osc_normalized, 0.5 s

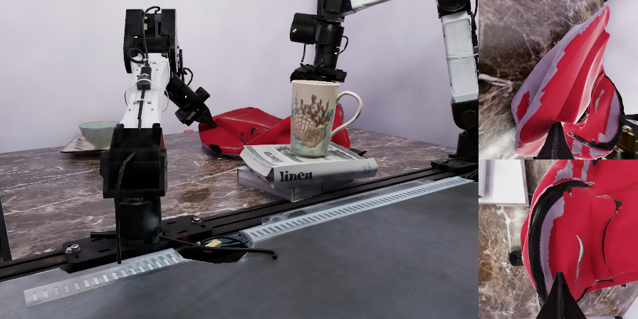R 291 -172 134, 7 16 -98, 98 20 10, 0. L 473 37 72, 1 -73 -68, -26 -66 70, 0. Camera -552 563 269, 83 -49 -25, -51 -86 -1

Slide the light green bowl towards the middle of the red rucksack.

[-0.005, -0.002, -0.003, -0.001, 0.004, 0.000, 1.00, 0.010, 0.000, 0.015, 0.008, -0.009, 0.004, 1.00]
